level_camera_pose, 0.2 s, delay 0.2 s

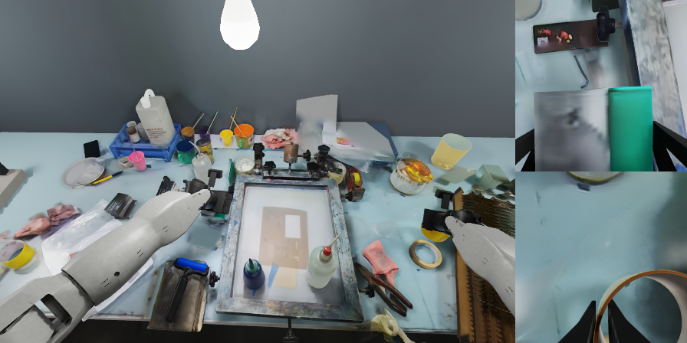R 596 805 479, 15 82 56, 97 0 -26, 10. L -155 741 513, 12 88 45, 97 -2 -23, 83. Base. Camera 898, -1 74 67, 100 2 0
R649701370515582556597500474010 L461685378512588545597498477083 B500500500

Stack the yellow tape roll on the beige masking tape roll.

R642701361511582556598501479000 L483686378529588537581497442042
